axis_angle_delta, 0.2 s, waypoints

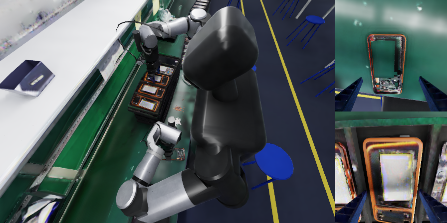R 355 -340 248, 0 -1 -100, -9 -100 1, 87. L 167 79 74, 0 0 -100, 21 -98 0, 96. Camera 127 285 884, 12 -50 -86, -97 -23 0

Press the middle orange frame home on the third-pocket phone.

right position: -0.1 0.0 -0.2; rotation: -0.15 0.99 -0.07 0.4; gripper: 8.1
left position: 0.1 0.0 0.0; rotation: -0.54 -0.84 0.01 0.1; gripper: 9.7
